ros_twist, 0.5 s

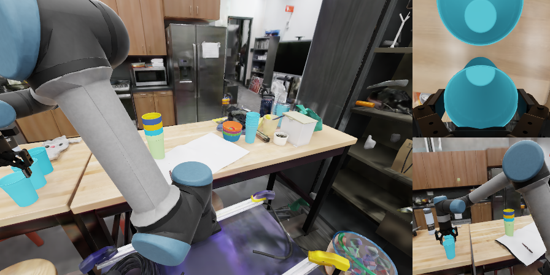R 330 540 119, 0 -1 -100, 0 -100 1, 71. Camera -360 127 520, 79 -38 -48, -43 -90 0

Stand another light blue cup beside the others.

twist: {linear: {x: 0.000, y: -0.005, z: 0.015}, angular: {x: 0.00, y: 0.00, z: 0.00}}
gripper: {position: 0.085}
